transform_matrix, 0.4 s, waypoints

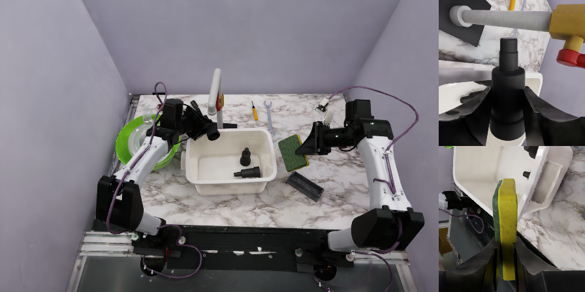R 274 -177 279, 25 78 -57, 38 -62 -69, 13. L 393 152 222, 71 -43 -55, 31 -50 80, 37. Camera -162 30 974, 53 8 -85, 10 -99 -3
right matrix: 0.891 0.381 0.247 0.274 0.047 -0.619 0.784 -0.177 0.452 -0.687 -0.569 0.279; gripper: 0.013
left matrix: 0.628 0.313 0.713 0.393 0.746 -0.505 -0.435 0.152 0.223 0.805 -0.550 0.222; gripper: 0.037

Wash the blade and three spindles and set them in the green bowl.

right gripper: 0.000
left matrix: 0.614 0.288 0.735 0.345 0.750 -0.504 -0.429 0.132 0.247 0.815 -0.525 0.232; gripper: 0.000
